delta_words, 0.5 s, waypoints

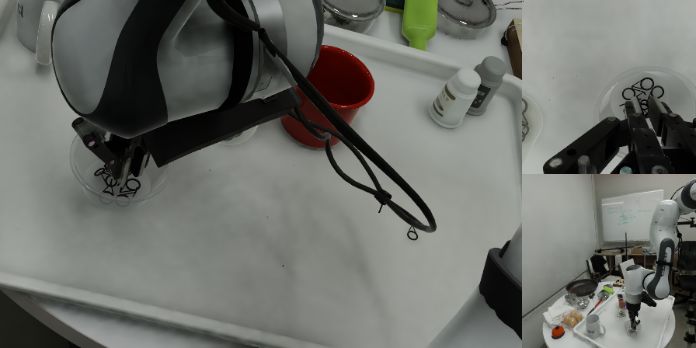R 46 660 517, -1 100 0, -80 -1 -60, 14. Camera 705, 21 76 61, 97 -26 0

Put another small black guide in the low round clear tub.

R down 3 away 2 cw 1 close 14
